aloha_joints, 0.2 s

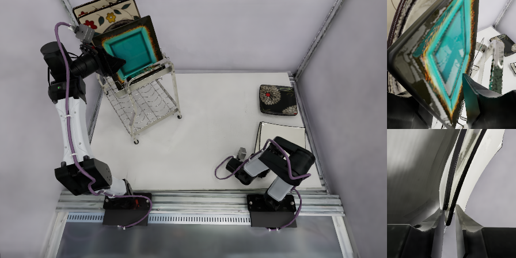R joints 49 96 17 -19 64 2, 179 -337 23, 63 -65 -43, 40 -21 89, 14. L joints 18 83 95 -19 55 -4, 402 292 444, 79 -60 -11, -58 -80 17, 36. Camera -171 15 969, 49 1 -87, 2 -100 -1
[0.316, 1.446, 1.656, -0.332, 0.964, -0.072, 0.40, 0.852, 1.680, 0.290, -0.334, 1.114, 0.029, 0.15]

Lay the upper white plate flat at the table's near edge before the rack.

[0.311, 1.430, 1.633, -0.347, 0.994, -0.083, 0.42, 0.848, 1.668, 0.277, -0.275, 1.148, -0.015, 0.00]
